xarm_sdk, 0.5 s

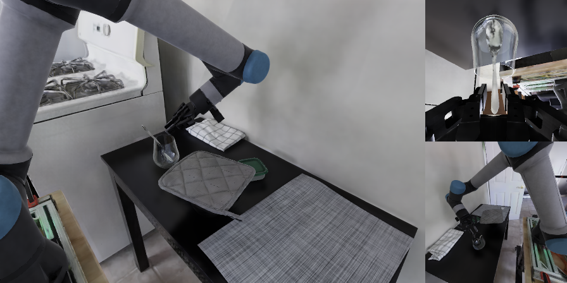R 460 180 152, -72 34 -60, -42 -91 0, 24. Camera 114 -427 527, 56 64 -53, 76 -65 1
arm.set_servo_cartesian([460.1, 179.9, 151.9, -179.6, 52.8, -24.6])
arm.set_gripper_position(237)

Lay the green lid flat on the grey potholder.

arm.set_servo_cartesian([503.3, 96.8, 241.5, -157.9, 40.8, -14.0])
arm.set_gripper_position(238)
